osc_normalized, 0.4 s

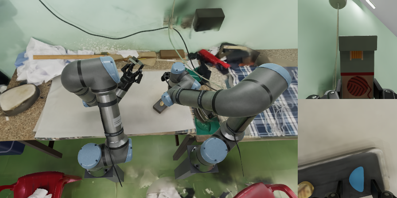R 422 -162 42, -1 0 -100, 51 -86 0, 46. L 467 55 343, 60 -62 51, -72 -69 1, 48. Camera -186 36 1078, 50 -3 -87, -4 -100 1

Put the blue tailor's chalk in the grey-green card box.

[0.005, -0.002, 0.000, 0.000, 0.000, 0.000, -0.06, 0.000, 0.000, 0.000, 0.000, 0.000, 0.000, 0.83]
